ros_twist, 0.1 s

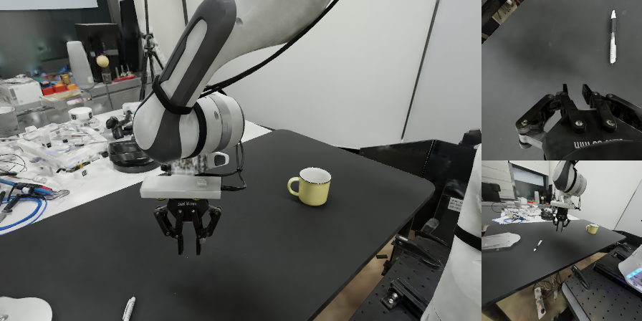R 457 150 91, -18 17 -97, 70 71 0, 34. Camera 27 419 559, 63 -62 -47, -70 -72 0

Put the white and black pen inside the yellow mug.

twist: {linear: {x: 0.009, y: 0.091, z: -0.023}, angular: {x: 0.03, y: 0.05, z: 0.07}}
gripper: {position: 0.034}
